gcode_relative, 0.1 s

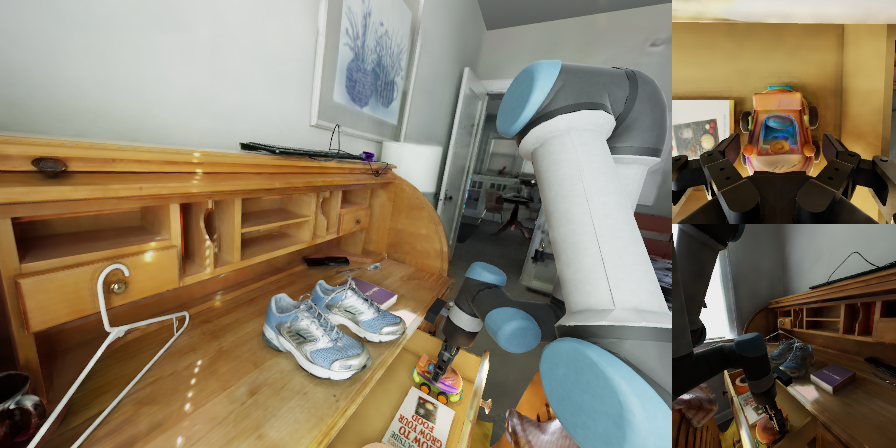R 341 -203 65, 17 0 -99, 0 -100 0, 83. Camera 258 460 571, 55 -80 -24, -81 -58 10

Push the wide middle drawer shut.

G91 G1 X0.2 Y-0.3 Z6.0 A0.0 B0.0 C0.0 S83.3
